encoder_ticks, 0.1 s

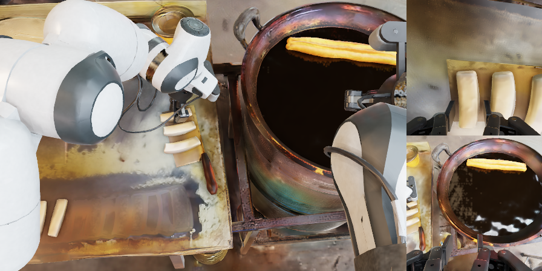R joints -6 -64 -5 -160 0 125 -9, 349 -302 444, 49 0 -87, -1 -100 0, 38. L joints -13 40 -7 -107 22 138 36, 567 76 21, -6 18 -98, -95 -32 0, 44. Camera -3 -42 970, 47 3 -88, 6 -100 0
1984,1314,1992,222,2050,3467,1946,38,1905,2501,1965,828,2294,3615,2454,44

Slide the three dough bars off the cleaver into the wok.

2007,1347,2020,190,2066,3511,1964,38,1915,2460,1960,796,2283,3605,2454,43
